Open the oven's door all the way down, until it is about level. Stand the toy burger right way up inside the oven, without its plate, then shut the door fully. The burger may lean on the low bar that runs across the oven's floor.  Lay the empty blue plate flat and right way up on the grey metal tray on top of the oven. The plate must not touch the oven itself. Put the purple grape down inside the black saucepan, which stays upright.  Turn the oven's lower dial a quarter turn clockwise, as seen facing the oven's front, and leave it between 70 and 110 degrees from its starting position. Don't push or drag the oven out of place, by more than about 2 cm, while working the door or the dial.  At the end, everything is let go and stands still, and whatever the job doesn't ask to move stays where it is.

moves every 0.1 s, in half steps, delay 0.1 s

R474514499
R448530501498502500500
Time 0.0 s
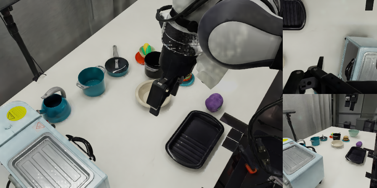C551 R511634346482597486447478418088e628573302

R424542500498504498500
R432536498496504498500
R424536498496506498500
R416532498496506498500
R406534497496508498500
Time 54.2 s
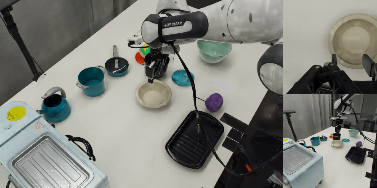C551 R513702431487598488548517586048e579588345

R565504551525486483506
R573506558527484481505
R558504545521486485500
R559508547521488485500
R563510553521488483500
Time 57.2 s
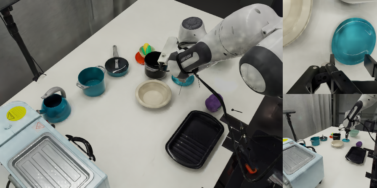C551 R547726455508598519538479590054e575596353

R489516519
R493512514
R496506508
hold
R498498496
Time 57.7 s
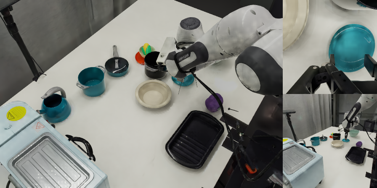C551 R546729458508598519536479591054e574598355

R500496494
R502496494
R502496494
R502496494
R502496496
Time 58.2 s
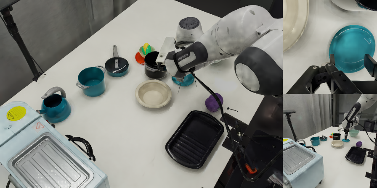C551 R545729458508598519536480591054e574598355

R502496496
R502496496
R502496496
R502496496
R502496496
R502496496
R502498496
R502498496
R502500496
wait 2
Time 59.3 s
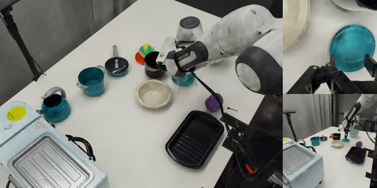C551 R546728457508598518537480591054e574598355

hold
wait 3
R500506500
R500512498
R498514498
R496518498
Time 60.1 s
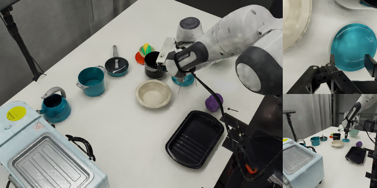C551 R546729456508598518536480591054e574598355

R494522500
R494524502
R494526504
R494530508
R493532510
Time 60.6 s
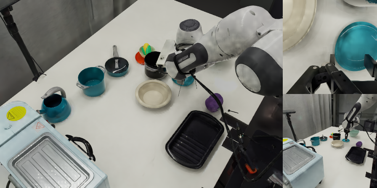C551 R546730455509598517537481591054e574598355

R493534512
R491534513
R491534513
R489534513
R489534513
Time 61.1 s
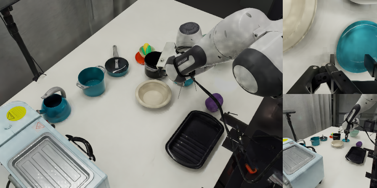C551 R546733454509598517537481591054e573599355

R489534513
R489534515
R489534515
R489534517
R489534517
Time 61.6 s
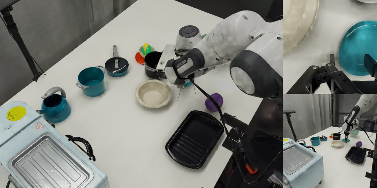C551 R546736454509598517537480591054e572600356

R489536517
R500500500500500500500
hold
hold
hold
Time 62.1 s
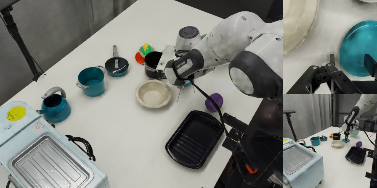C551 R546737454509598518537480591054e571601356

hold
hold
R500502500500500500460
R500502500500500500460
R500502500500500500460
R500502500500500500460
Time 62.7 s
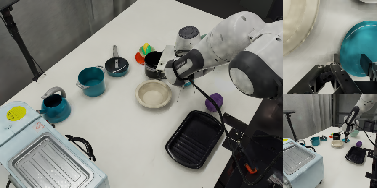C551 R546737454509598518537480591037e571601356

R500502500500500500468
R500502500500500500477
R502504500500500500481
R502506500500500500481
R502506500500500500481
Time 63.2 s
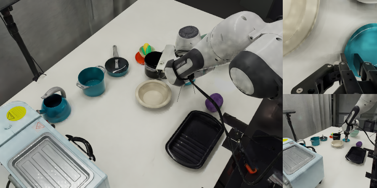C551 R546736454509598518537480591019e572600355

R502506500
R502506500
R502506500
R502506500
R502506500
R502506500
R502506500
R502506500
R502506500
R502506500
R502506500
R502506500
R504482494
R505458488
R507416478500494500490
R506378468500488500490
R502348454502480500490
R497332444502474502490
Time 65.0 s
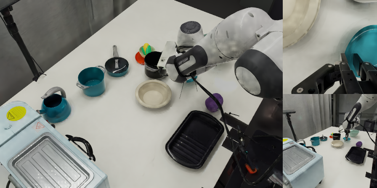C551 R547727453509598519535479592017e574595351

R476346417502470502490
R457364398502468502490
R444402395502472502490
R441430401502478502490
R445450413502484500490
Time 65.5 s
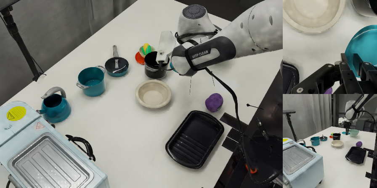C551 R538703437504598521516479596017e587581337

R465464440502490500490
R463466444504490500490
R457464444504490500490
R447460437504488500490
R453462446504492500490
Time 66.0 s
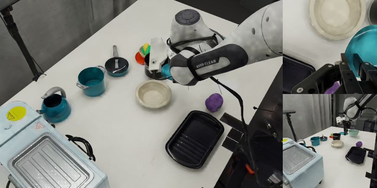C551 R529699425502598521507479597017e592577331

R453460444504490500490
R451460442504490500490
R447458437504488500490
R455462448504492502490
R453462448506492502490
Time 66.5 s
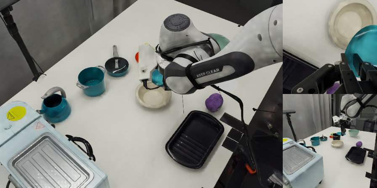C551 R519695413500598521498479598017e595575327

R453460446506490500490
R447458439506488500490
R455462450506492500490
R453462448506492502490
R451460448506490502490
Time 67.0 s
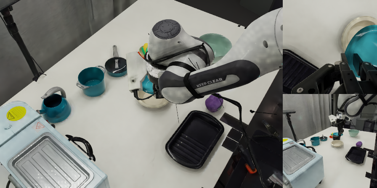C551 R511692403498598522491478597017e596575325

R445458443506488500490
R454462454506492500490
R449460453506492500490
R445458453508492500490
R439454447508490500490
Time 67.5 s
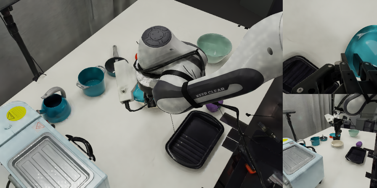C551 R502689392496598521483478596017e597574323

R448458461508492502490
R446458459506492502490
R444458457508492502490
R437454449508490500490
R446460459506492500490
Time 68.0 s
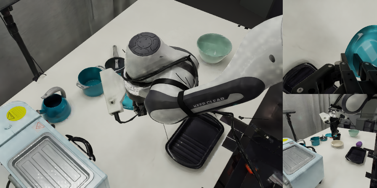C551 R492684380494597522474477594017e596574320

R444460457506492500490
R440460457506492502490
R431460449506490502490
R440466459506492500490
R436468457506492500490
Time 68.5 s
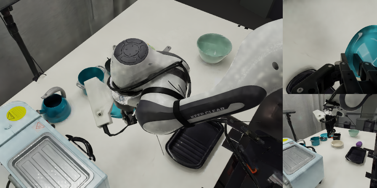C551 R483679368491597522466477591017e595574319

R430472454506492500490
R423472448506490500490
R432476459506494500490
R430478456506494502490
R426480454504492502490
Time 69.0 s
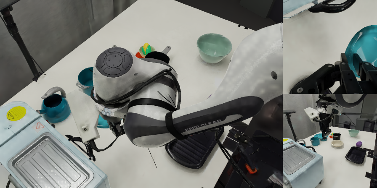C551 R474676358489597522458476588017e592575317

R421480444504490502490
R432482455504492500490
R427486452504492500490
R423488450504490502490
R417488440504488502490
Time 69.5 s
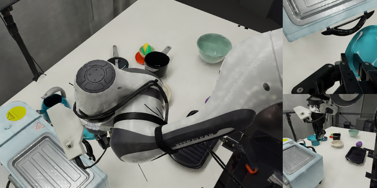C551 R466674348488597522452474584017e587576315

R429490452504492502490
R427494450504490500490
R423496448504490500490
R417498442504488502490
R428498454502490502490
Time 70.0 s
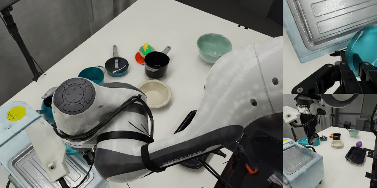C551 R455674335485596522445474579017e580579313

R425500452502488502490
R423502450504486500490
R421502446504486500490
R432500453502490500490
R440512465502492502490
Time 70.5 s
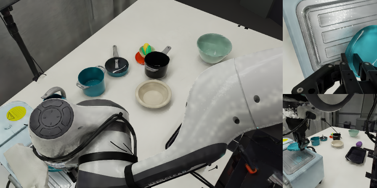C551 R445676324483596521439473574017e574583311

R451520479502494502490
R457526488
R462520492e469522486
R464516496e473518485
R466512498502498506490
